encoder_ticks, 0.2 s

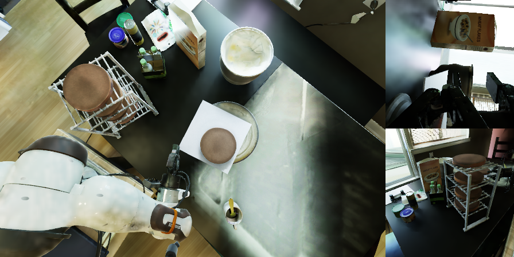R joints -28 42 -41 -136 98 73 -81, 378 -286 173, 90 42 -13, 9 13 99, 40. Camera 430 -375 968, 7 9 -99, 54 -84 -4
1728,2523,1587,506,3162,2884,1127,40

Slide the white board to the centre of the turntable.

1642,2617,1620,568,3157,2805,1107,40
